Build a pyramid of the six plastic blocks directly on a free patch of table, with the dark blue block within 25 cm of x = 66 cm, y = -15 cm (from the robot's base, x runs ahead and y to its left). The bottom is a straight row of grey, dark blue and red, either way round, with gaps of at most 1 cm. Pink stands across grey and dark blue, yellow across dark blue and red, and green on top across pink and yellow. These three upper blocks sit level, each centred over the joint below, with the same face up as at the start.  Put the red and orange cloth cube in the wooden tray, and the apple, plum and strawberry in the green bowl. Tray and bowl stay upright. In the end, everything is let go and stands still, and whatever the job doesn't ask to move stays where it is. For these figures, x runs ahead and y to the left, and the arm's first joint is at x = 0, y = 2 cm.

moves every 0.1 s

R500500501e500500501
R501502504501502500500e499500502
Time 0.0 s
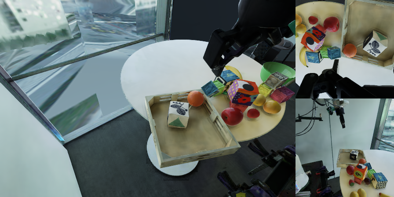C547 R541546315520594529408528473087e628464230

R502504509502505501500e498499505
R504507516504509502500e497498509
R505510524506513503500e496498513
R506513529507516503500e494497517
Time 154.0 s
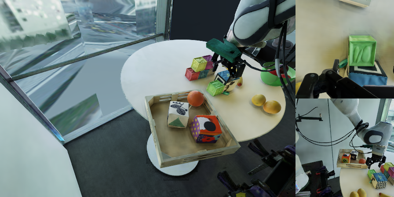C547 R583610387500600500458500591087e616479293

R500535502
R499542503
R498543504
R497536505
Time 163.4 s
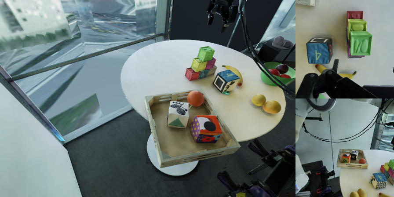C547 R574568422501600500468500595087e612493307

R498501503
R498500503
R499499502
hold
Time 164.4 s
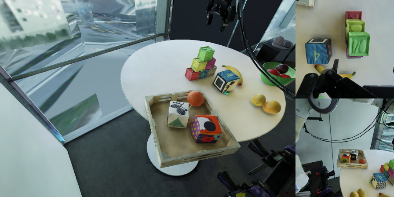C547 R574568424500600500468500595087e611495309

hold
hold
hold
hold
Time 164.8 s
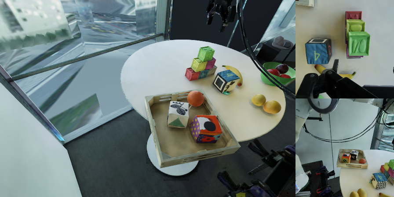C547 R574568424500600500468500595087e611495309

hold
hold
hold
hold
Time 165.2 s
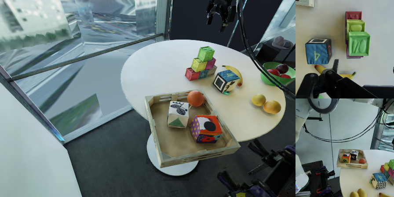C547 R574568424500600500468501595087e611495309

hold
hold
hold
hold
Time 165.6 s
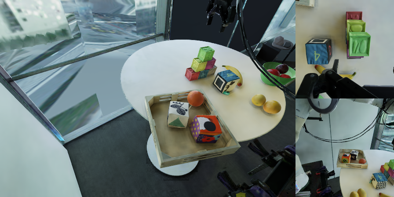C547 R574569423500600499468501595087e611495309

done
